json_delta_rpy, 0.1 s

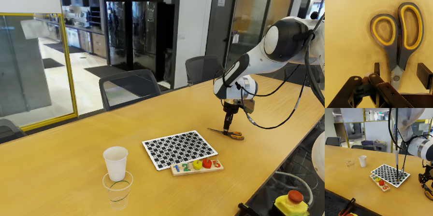R 488 -506 26, 0 -2 -100, -32 95 -1, 60. Camera 105 450 593, 60 -68 -42, -74 -68 4

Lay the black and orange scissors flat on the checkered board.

{"arm": {"position": {"x": -0.4, "y": -0.1, "z": -0.1}}}
